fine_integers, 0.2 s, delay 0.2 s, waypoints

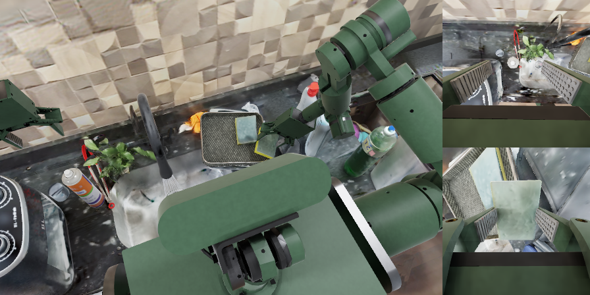R 480 -308 95, 29 29 -91, -51 -76 -40, 64. L 527 320 415, 21 0 -98, 0 -100 0, 85. Base. Camera 17 53 1031, 46 -18 -87, -36 -93 0
48015,-30768,9474,-26285,8297,-2670,6419,52658,31985,41519,31224,68,3277,8520,0,0,0

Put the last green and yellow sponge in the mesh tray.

55564,-25109,11474,-26212,6704,-2018,6440,52665,31972,41530,31196,98,3288,8520,-18,15,8
